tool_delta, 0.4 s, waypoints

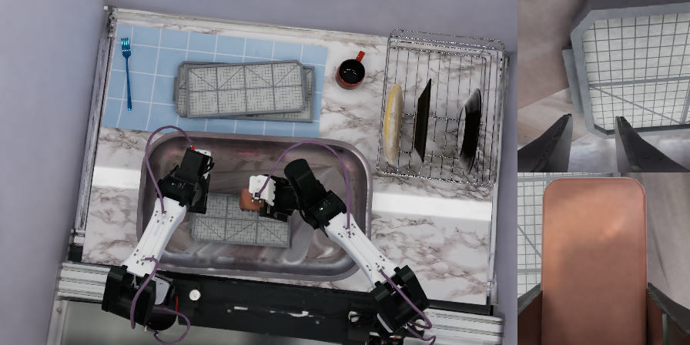R 9 1393 121, -79 61 5, 10 5 99, 52. L -170 1423 114, 5 99 11, 99 -3 -13, 26. Camera 1505, 0 99 14, 100 0 0

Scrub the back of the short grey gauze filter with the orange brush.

R462585459503502496461 L466544489475518556501
